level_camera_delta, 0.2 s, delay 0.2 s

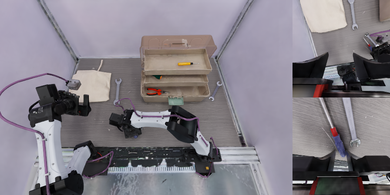R -85 849 229, -3 98 19, 96 -3 27, 40. L -342 649 315, 11 76 64, 98 0 -18, 90. Camera 864, -1 87 49, 100 1 0

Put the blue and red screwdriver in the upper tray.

R504491498501502500460 L500499503501499499499
